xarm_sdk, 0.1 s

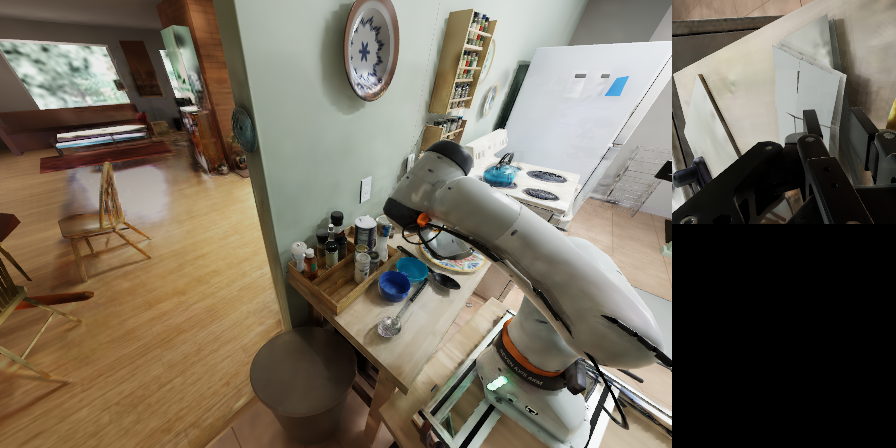R 461 321 44, 79 -12 -60, -59 8 -80, 24. Camera -512 37 645, 47 68 -56, 82 -57 1
arm.set_servo_cartesian([461.3, 321.1, 44.0, -126.6, -0.8, -98.3])
arm.set_gripper_position(230)

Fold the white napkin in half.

arm.set_servo_cartesian([463.7, 321.5, 52.1, -125.1, -0.4, -99.3])
arm.set_gripper_position(229)
